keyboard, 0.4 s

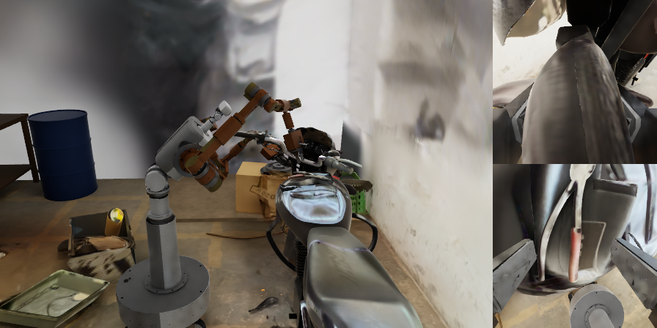R 281 639 1817, 31 91 -27, -44 -11 -89, 54. L 247 816 2280, 65 50 -57, -68 6 -73, 43. Base. Camera 1741, 0 34 94, 100 0 0

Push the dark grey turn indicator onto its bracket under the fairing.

R> s3 x1 L> a5 f2 w9 x43 B 0 0 -0.6
